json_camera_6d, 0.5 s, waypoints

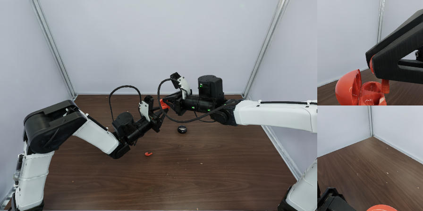R 32 -24 656, -81 -14 57, 56 -47 68, 15. L 23 17 692, 74 -55 37, 64 43 -64, 20. Camera 654, 0 -77 -63
{"right": {"position": [0.032, -0.024, 0.656], "rotation": [-0.170, -0.873, -0.458, 0.564, -0.467, 0.681], "gripper": 0.015}, "left": {"position": [0.023, 0.017, 0.692], "rotation": [-0.195, -0.715, -0.671, 0.640, 0.426, -0.640], "gripper": 0.020}}

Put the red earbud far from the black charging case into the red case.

{"right": {"position": [0.025, -0.033, 0.654], "rotation": [-0.139, -0.862, -0.487, 0.557, -0.475, 0.682], "gripper": 0.011}, "left": {"position": [0.024, 0.017, 0.694], "rotation": [-0.177, -0.710, -0.681, 0.650, 0.435, -0.623], "gripper": 0.010}}
